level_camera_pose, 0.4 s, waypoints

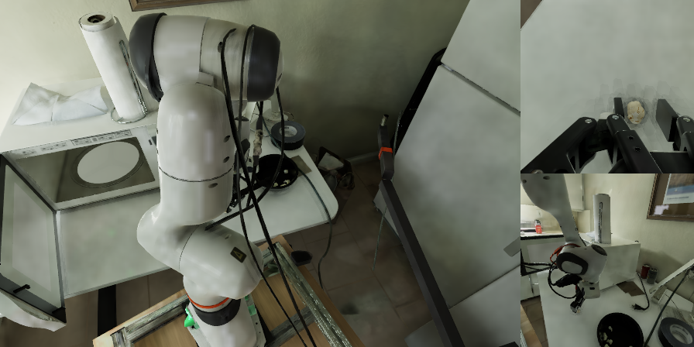R -130 831 590, -18 95 -25, -79 1 61, 37. Camera 862, 0 74 67, 100 0 0
R468708397482595475421501561037

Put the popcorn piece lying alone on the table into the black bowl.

R468711397482595473419501559031
